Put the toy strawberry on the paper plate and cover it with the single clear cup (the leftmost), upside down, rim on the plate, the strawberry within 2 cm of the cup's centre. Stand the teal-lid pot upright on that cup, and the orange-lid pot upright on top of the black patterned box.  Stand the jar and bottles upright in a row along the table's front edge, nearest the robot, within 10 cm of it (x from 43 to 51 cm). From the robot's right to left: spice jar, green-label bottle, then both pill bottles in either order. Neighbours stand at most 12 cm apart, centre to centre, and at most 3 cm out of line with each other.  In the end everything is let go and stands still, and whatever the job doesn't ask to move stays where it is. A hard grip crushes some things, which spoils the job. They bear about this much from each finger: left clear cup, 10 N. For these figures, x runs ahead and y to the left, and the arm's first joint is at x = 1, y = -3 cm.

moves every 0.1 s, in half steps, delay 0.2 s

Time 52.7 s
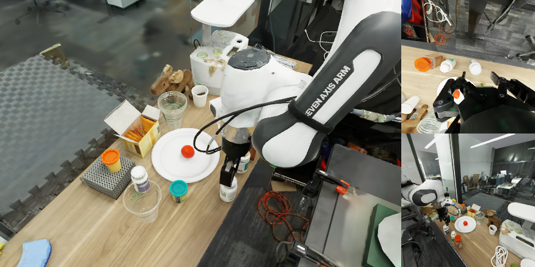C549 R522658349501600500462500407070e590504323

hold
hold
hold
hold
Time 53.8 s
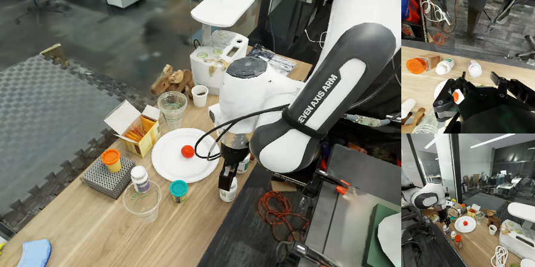C549 R521663348500600499462499407070e586507326

R497526505
R497510505
R497502505
R497498505506502501460
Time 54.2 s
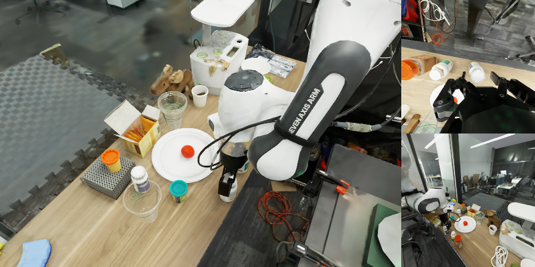C549 R521670348501600498463498407070e580511329

R499498504506502501460
R502498502504502501460
R502500500502502500460
R504500499500500500460
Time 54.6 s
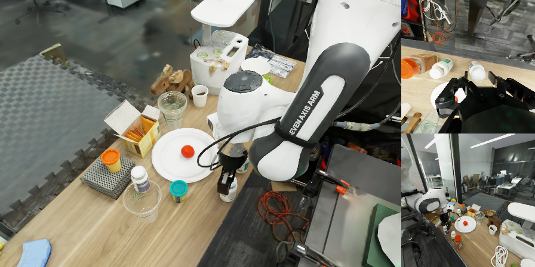C549 R521670349500600500463500407054e580511329

R504500499500500500460
R506480499500500500460
R509460498500500500460
R509440498500500500460
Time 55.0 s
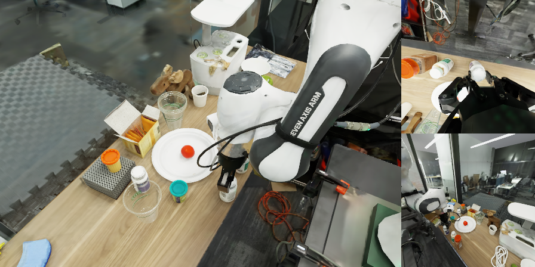C549 R521670349500600500462500407041e580511328

R513424495
R516432493
R517450489
R518468490
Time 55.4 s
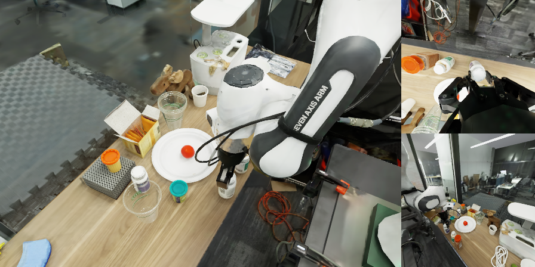C549 R520665350499600501462501408041e583509327

R518482490
R517488489
R514488491
R509488494
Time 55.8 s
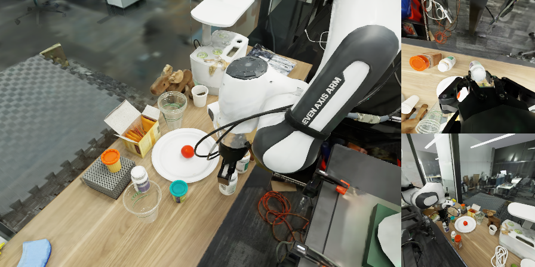C549 R520662350499600502462501408041e586506325

R507488497
R504492499
hold
hold
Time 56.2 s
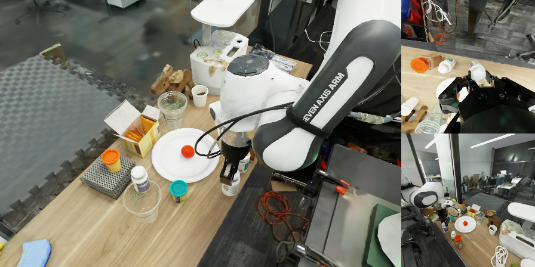C549 R522660349500600500462500408041e588505324

hold
R498504500
R496502501
R496502501
R496502501
R496502501
R496502501
R496502501
R496502501
R496502501
R496502501
R496502501
R496502501
R498504502
R498504500
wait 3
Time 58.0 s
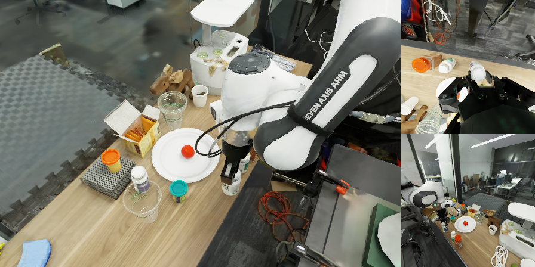C549 R522660349500600500462500407041e589505324

hold
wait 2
R501496515500484500490
R501494527500470500490
R503492544500456500490
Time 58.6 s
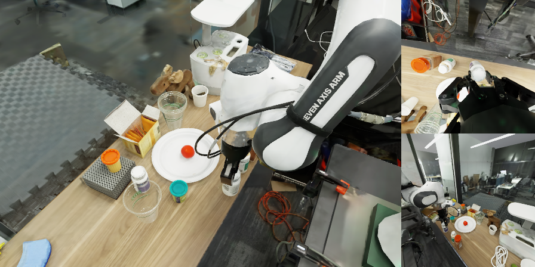C549 R522660349500600500463500407041e588505324

R507492557500450500490
R509496557500446498490
R508498553500444498490
R506508540501446496490
